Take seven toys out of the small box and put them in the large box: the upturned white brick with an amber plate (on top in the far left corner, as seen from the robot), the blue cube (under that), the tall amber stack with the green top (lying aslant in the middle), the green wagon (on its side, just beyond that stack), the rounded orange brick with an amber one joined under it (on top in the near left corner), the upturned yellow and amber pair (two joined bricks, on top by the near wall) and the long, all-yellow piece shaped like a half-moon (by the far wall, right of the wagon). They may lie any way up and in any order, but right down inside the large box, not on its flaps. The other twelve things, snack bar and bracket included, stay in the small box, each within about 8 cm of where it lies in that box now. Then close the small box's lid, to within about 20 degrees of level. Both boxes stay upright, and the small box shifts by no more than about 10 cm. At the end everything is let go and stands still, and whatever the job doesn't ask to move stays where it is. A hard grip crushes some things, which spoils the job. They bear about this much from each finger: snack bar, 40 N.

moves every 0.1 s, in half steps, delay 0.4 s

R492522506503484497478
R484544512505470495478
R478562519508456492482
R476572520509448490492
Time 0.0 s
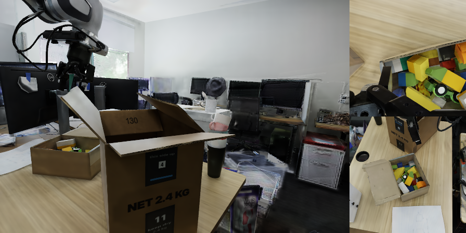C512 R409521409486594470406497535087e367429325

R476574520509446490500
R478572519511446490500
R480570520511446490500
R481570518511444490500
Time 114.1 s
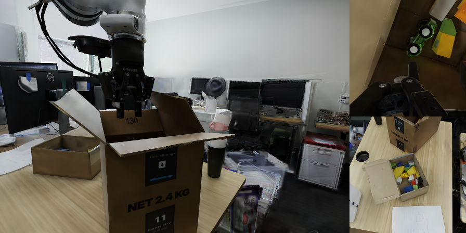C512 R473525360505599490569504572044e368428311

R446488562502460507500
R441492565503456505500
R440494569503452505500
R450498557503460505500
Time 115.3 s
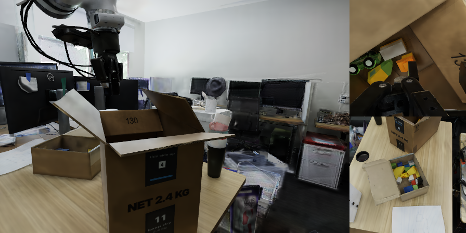C512 R453517390511599497516501599044e362427309

R455514552506460502500
R448520556506458502500
R442524561508454502500
R452522549505462503500
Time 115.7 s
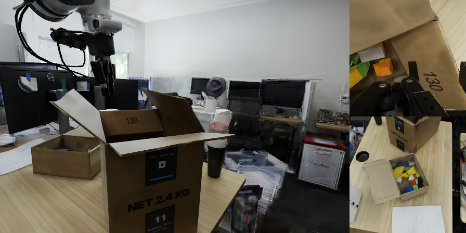C512 R447518399512599501496499600044e361427309

R445528551505458503500
R442534555505454503500
R452530547505460503500
R445538551505458503500
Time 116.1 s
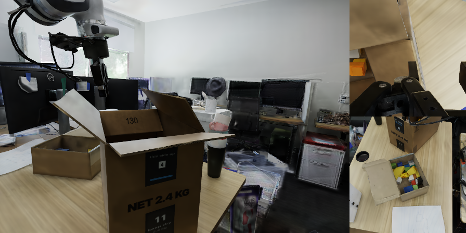C512 R440520406513599505477498597044e361427310

R440544554507454504500
R448540548507462504500
R443546549505460503500
R439550550505456503500
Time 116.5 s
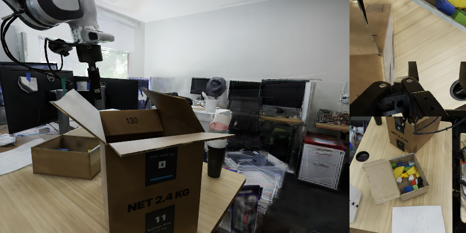C512 R433523413512599509459496591044e361427310

R447546544505460503500
R441552544505458505500
R438556546505456505500
R445550543505460505500
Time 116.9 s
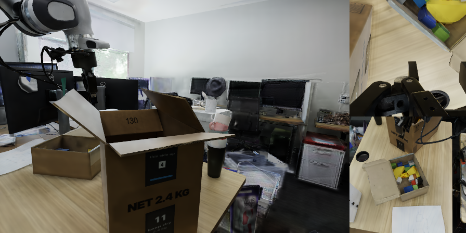C512 R425528418509599513442494581044e362427311

R441554544505460503500
R436558545507456504500
R442554540505460505500
R439560542505458505500
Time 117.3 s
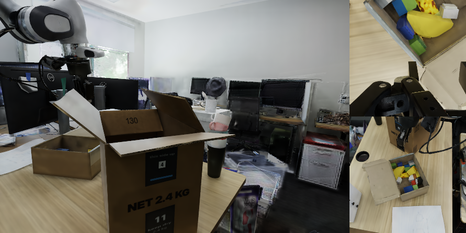C512 R417534424505598517427492568044e363428314

R439562544505458505500
R444558541505462505500
R439562542505460505500
R440562540507460506500
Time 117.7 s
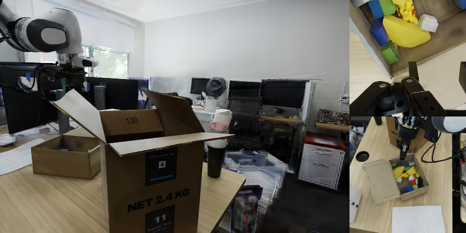C512 R408541429501598519416490553044e364428318

R444560539507462506500
R461546529505472503500
R468540527503476503500
R470534525503478503500
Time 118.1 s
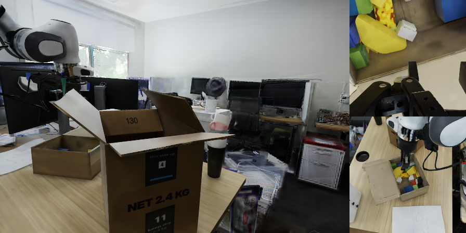C512 R399548433495598520408488536044e365429323

R470532527505478503500
R472530528505480503500
R476528527503484503500
R481524526503486503500
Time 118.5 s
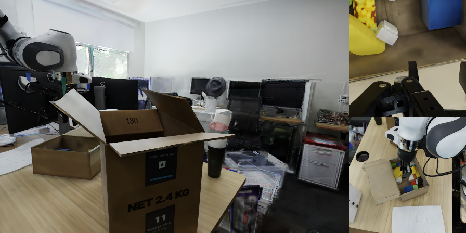C512 R393555436491597520404487523044e366430328

R483522526503488503500
R483520526503488503500
R483520526503488503500
R485518525503490503500
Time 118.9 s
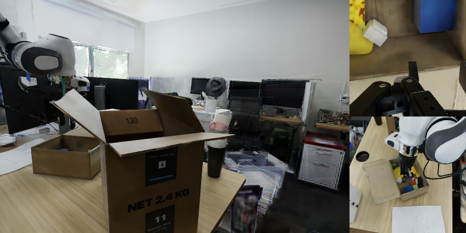C512 R389558437489597520402486515044e366430330

R489514524503492503500
R492512523503494503500
R494508521503496503500
R495508519
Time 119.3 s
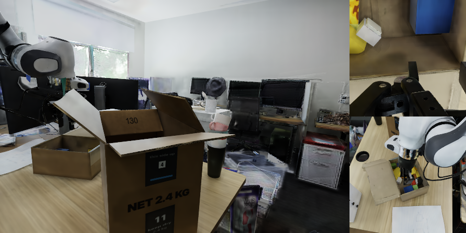C512 R388560438488597520402486510044e366431332

R495508519
R497508518
R499508512
R500504506
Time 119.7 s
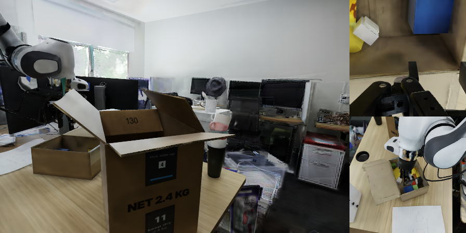C512 R387560438488597520401486508044e366431333

hold
hold
R502496499
R503496497
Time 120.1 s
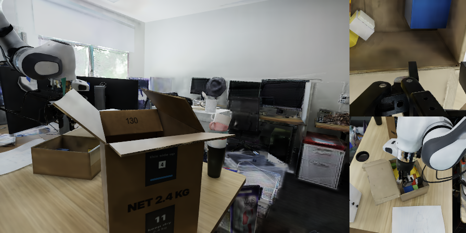C512 R386561441486597521401484507044e367432335

R501498496
R501498496
R499498496
R499498496
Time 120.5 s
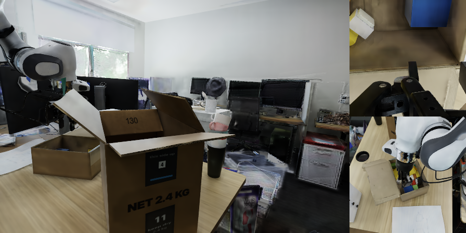C512 R386562441486597521401484507044e367432336

R499498496
R499498496
R498528499499502504460
R497552503498504506460
R499558504498504506460
R500568506497504503469
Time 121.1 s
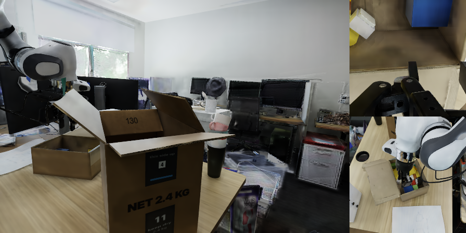C512 R387562441486597521402484507044e367432336

R502566509497504503479
R501560513499502504490
R500552515
R502544517
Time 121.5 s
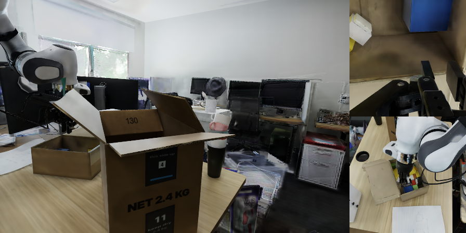C512 R386566441484596521402482509015e368433338

R502536517
R502532515
R502530515
R501528513
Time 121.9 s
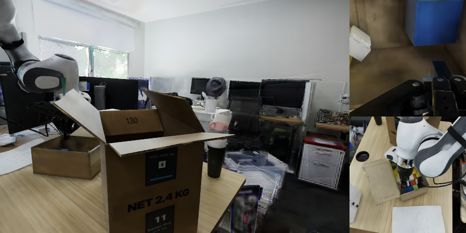C512 R385573441482596521403480510000e369436343

R501528513500502500500
R501524513
R503520513
R503514511
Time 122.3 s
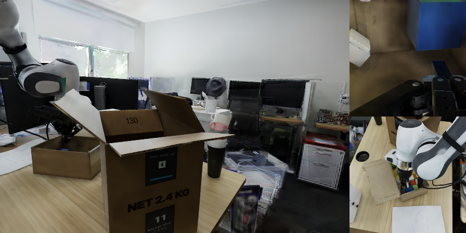C512 R385577441482596521403480510000e370437346

R503510511
R503510511
R503508511
R502508509
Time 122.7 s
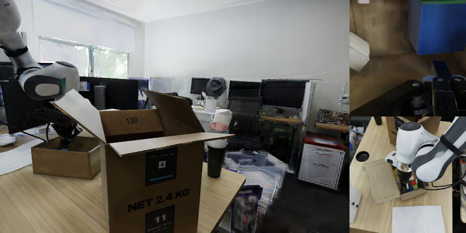C512 R385579441482596520403480510000e371438348

R500508506
R501504504
R499502502
hold
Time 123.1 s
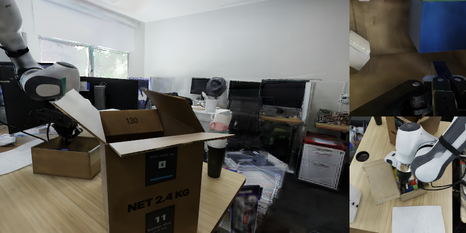C512 R385580442482596521403480511000e371438349

hold
hold
hold
hold
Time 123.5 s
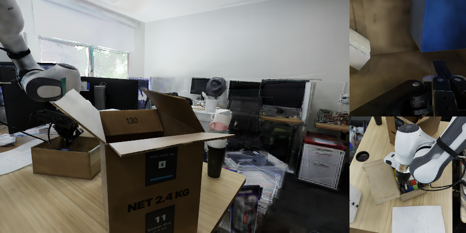C512 R386581443482596521403480511000e371439350

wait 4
R498504499
R498508499
R498514499
R498520499
R498526499
R499528498
R501524498
R502516499
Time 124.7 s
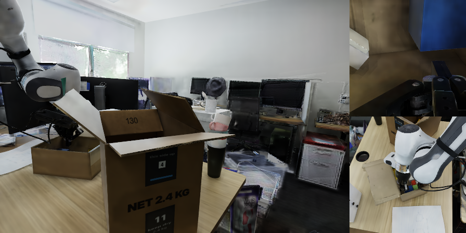C512 R385581443482596521403480511000e371439350

R502510501
R502506501
R501506502
R502506501
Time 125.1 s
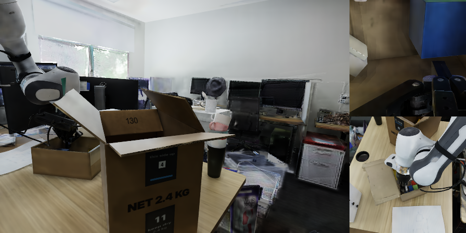C512 R385584443482596521403480511000e372440352

R502506501
R504504501
R501502502
R501502502
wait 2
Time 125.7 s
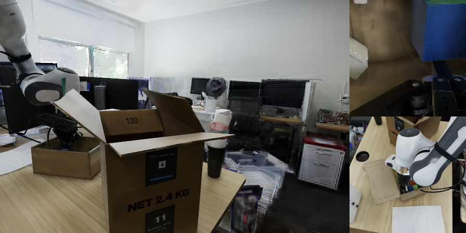C512 R385585443482596521403480511000e372441352

R499500496
R498498491
R498498483
R497498474
R497498464
R497498458
R496494462
R496490468
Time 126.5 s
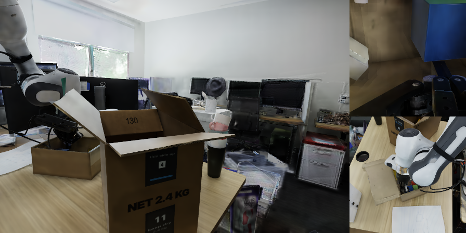C512 R385585443482596521403479511000e372441353

R495486474
R496486476
R497472479
R500458484
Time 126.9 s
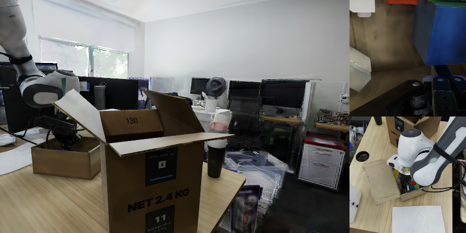C512 R385586440482596521403479511000e372441352

R503436488
R505422489
R500428484494484498500
R498438477493470496500
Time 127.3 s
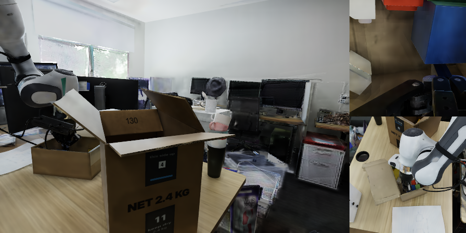C512 R385585439482596521403480511000e372440351

R497452474492458492500
R497460474492450490500
R497464472492446490500
R498466475492444490500
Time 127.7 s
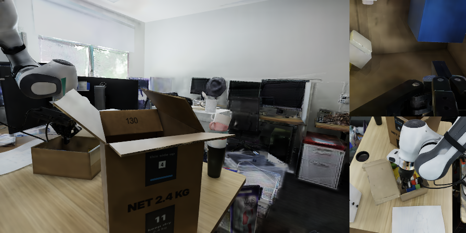C512 R385576440483596522402481506000e370436345

R500466475492444490500
R501466480493444488500
R503470482493444488500
R502476484493444488500
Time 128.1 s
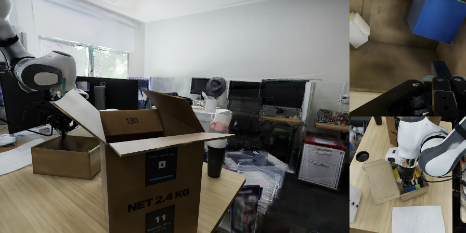C512 R384570438483597518402487482000e369434340

R502480486492444490500
R501482488492444490500
R499482489492444490500
R499482489495442488500
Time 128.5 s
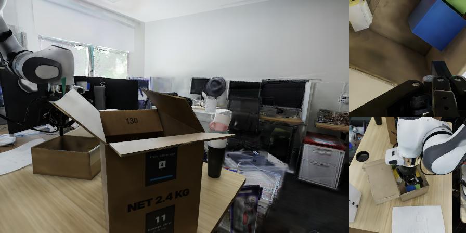C512 R383566436486598513410493456000e367433337

R497482489495442488500
R497484487493444488500
R497488487493444488500
R497490487493444488500
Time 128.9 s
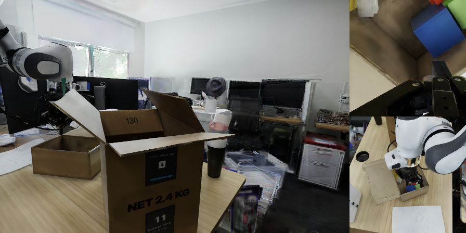C512 R383565434488599508426497433000e367432335

R497490487493444486500
R498492485493444486500
R498492483493444486500
R499492481495444486500
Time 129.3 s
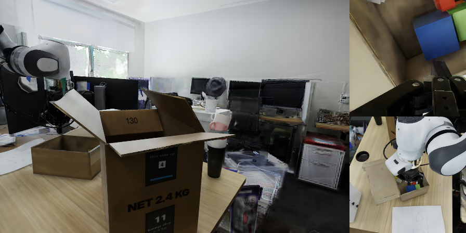C512 R382563433492600506447501415000e366432334

R501492482494460490500
R502492484496476493500
R504492486495488495500
R503494488495494497500
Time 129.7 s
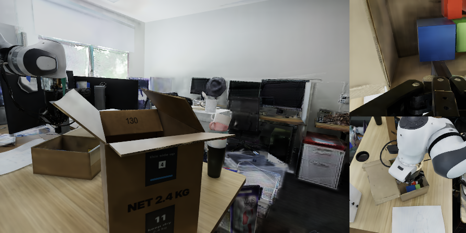C512 R382563433497600504473503404000e366431334

R503494490495496497500
R503494490495498497500
R502494492
R502496494
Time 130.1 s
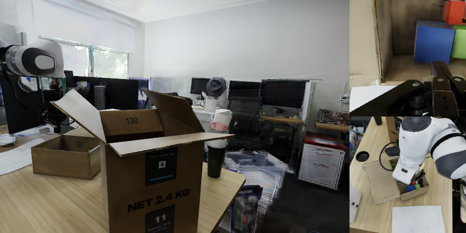C512 R382563432499600504486503401000e365431333

R503496497
hold
hold
hold
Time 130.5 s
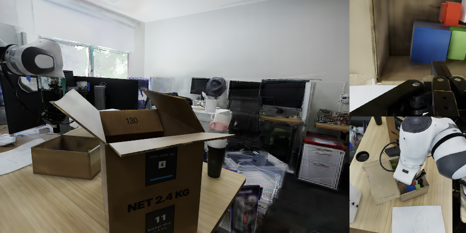C512 R381563431500600502488502401000e365431333

hold
hold
hold
hold
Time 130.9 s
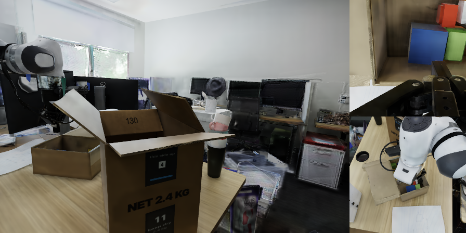C512 R382562430501600501488501401000e365431332

hold
hold
R501532504500504500540
R501558504500510500540
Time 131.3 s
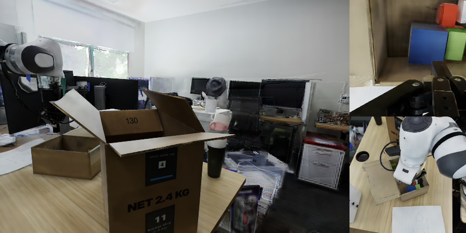C512 R382562430501600501487501401000e365431332

R500564506501510502540
R500574508504508501540
R502574509504508501540
R500568508504506501531
R500558508504506501521
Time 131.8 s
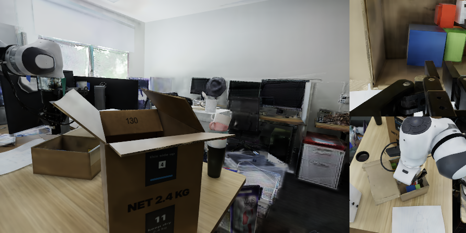C512 R382564430501600500485500401017e365431334

R500550508506504500512
R502542509506502500500
R500536508506502500500
R500534506
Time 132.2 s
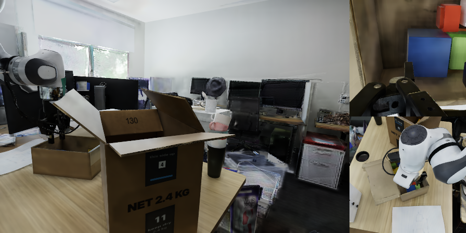C512 R382573429500600499481499402055e367434340

R500532506
R500532506
R500528506
R498524506
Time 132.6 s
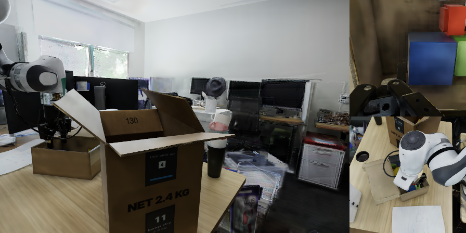C512 R382578430500600499480499402062e368435343

R498518506
R500514506
R500512506
R500512506
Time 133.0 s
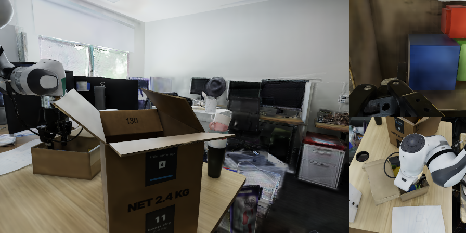C512 R382580430500600499479499402062e369436345

R499512504
R499510502
R500504500
hold
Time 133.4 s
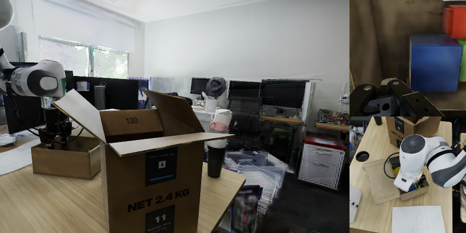C512 R382581430500600500479500402062e369436345

hold
hold
R500502500
R499508502
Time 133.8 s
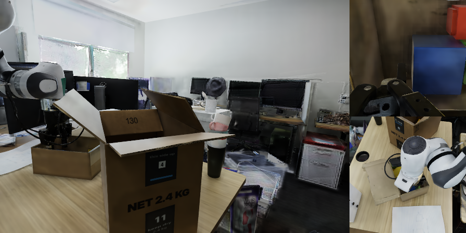C512 R382583430500600502479502402062e369437346

R500512500
R500516500
R501520498
R499520498
R499516498
R500510500
R500504500
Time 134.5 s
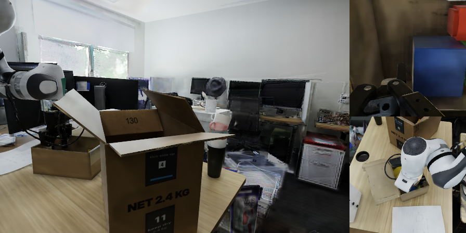C512 R382584430500600502479502402062e370437347

hold
hold
hold
R499502502500500500460
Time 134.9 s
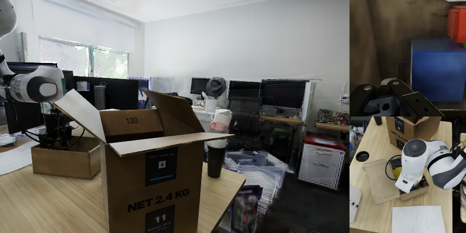C512 R382586430500600502479502402062e370438348

R499502502500500500460
R499502502500500500460
R500502500500500500460
R500502500500500500460
R500502500500500500460
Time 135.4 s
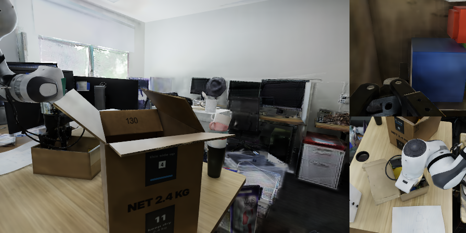C512 R382586430500600502479502402054e370438348

hold
hold
hold
hold
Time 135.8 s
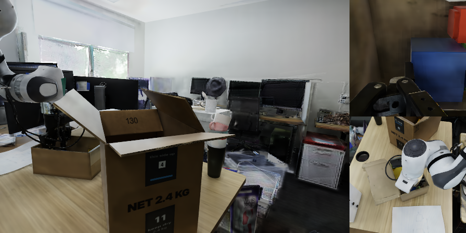C512 R382586430500600502479502402050e370438348

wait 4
R503490503
R505478505
R513444514
R521412522
R529370531
R533338532
R538320527496502501490
R525360513
R525362509497504505490
R531370494495518505490
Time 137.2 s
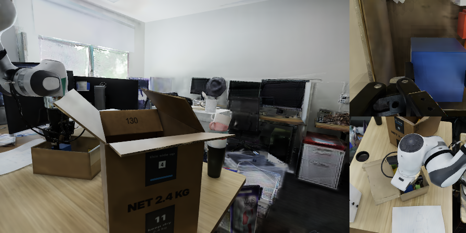C512 R385578435501600503478503402050e369437345

R543360485495532505490
R550364474495544505490
R549372463497550503490
R543388456497554503490
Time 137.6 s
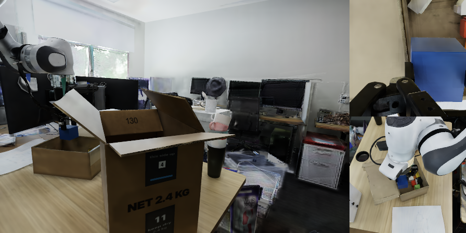C512 R390559439503600503475504403050e367433337

R540400453497554503490
R538410450497556505490
R538416450497556505490
R538420450497556505490
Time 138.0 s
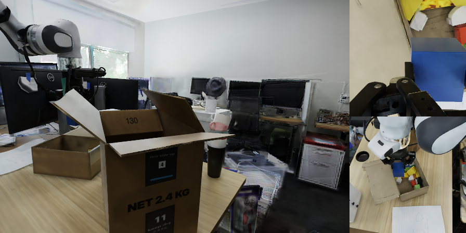C512 R400543438504600502456504410050e367431331

R536424450497556503490
R536428450497554503490
R536430450497554503490
R537432448497554503490
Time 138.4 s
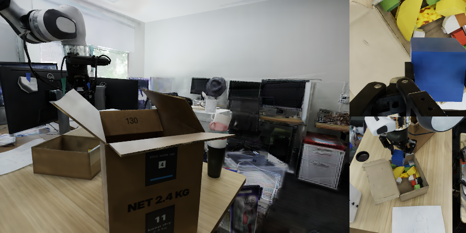C512 R408533433505600501432504427050e366429325

R539436448497554503490
R523448459497538503490
R519452460497536503490
R515454460497534503490
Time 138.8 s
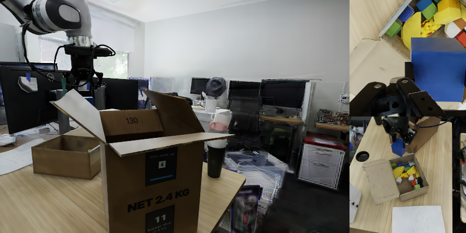C512 R415526428505600500414505449050e365428321

R515456460497534503490
R509458467497524503490
R506460469497520503490
R504464470497518503490
